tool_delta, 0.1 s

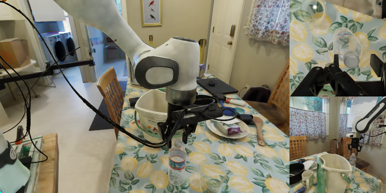R 93 401 438, -1 100 -1, -94 -2 -33, 54. Camera 598, -2 44 90, 100 5 0

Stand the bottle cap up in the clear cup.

R499494511502499500501
